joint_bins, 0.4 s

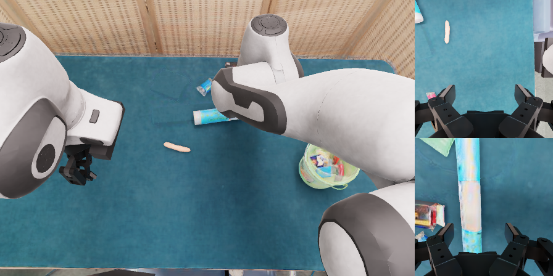R joints 9 26 9 -114 -5 139 52, 583 -60 110, 0 2 -100, -97 -25 0, 72. L joints -1 -41 -1 -153 0 111 46, 326 244 312, -2 1 -100, -100 3 2, 85. Camera 169 8 872, 36 3 -93, 12 -99 1

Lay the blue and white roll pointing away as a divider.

129 136 128 133 127 130 128 216 128 128 128 128 128 128 128 255
